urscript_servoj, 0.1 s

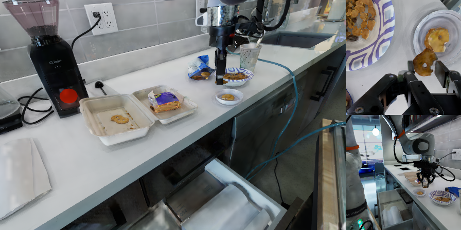R joints -20 -2 10 -143 1 139 -37, 451 -73 62, -3 1 -100, -44 90 2, 32. Camera 239 466 301, 52 -65 -56, -81 -58 -8
servoj([-0.3444, -0.0410, 0.1761, -2.4877, 0.0260, 2.4213, -0.6458])
rq_move(156)

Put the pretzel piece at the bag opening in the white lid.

servoj([-0.3370, -0.1200, 0.1824, -2.6043, 0.0408, 2.4908, -0.6716])
rq_move(254)
